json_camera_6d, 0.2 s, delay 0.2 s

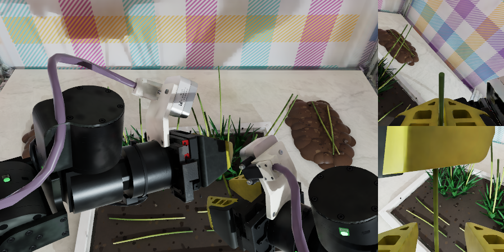R 50 95 416, -66 -20 73, 73 -41 55, 39. L 45 30 392, 87 -16 47, 48 9 -87, 3. Camera 585, 0 -68 -73
{"right": {"position": [0.050, 0.095, 0.416], "rotation": [-0.193, -0.890, -0.413, 0.728, -0.412, 0.548], "gripper": 0.039}, "left": {"position": [0.045, 0.030, 0.392], "rotation": [-0.099, -0.983, -0.155, 0.485, 0.089, -0.870], "gripper": 0.003}}

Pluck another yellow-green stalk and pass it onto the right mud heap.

{"right": {"position": [0.046, 0.095, 0.417], "rotation": [-0.201, -0.887, -0.415, 0.718, -0.422, 0.554], "gripper": 0.040}, "left": {"position": [0.045, 0.030, 0.392], "rotation": [-0.099, -0.983, -0.156, 0.485, 0.089, -0.870], "gripper": 0.000}}
